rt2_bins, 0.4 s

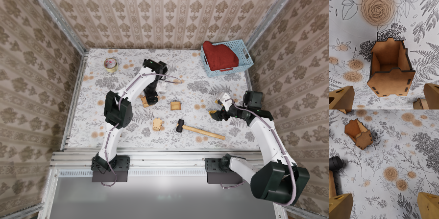R 289 -240 142, 42 62 -66, 82 -58 -2, 64. L 368 119 79, -12 22 -97, -93 -37 3, 73. Camera 23 21 850, 33 0 -94, 2 -100 1

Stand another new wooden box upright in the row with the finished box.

0 128 128 128 128 128 128 78 125 130 118 128 129 125 53
